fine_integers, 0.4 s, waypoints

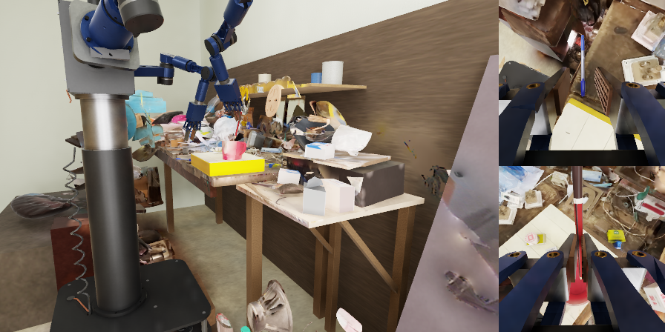R 469 37 233, 49 41 -77, 63 -77 0, 4. L 328 310 129, -18 36 -92, 90 44 -1, 28. Camera -75 -1147 261, 44 88 -18, 89 -45 0
46903,3725,23269,-25942,-9285,-9381,433,32756,31035,12855,-14744,-23482,-3003,2843

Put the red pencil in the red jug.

46469,3379,20757,-25941,-9319,-9330,0,32777,31037,12861,-14727,-23491,-3012,2996
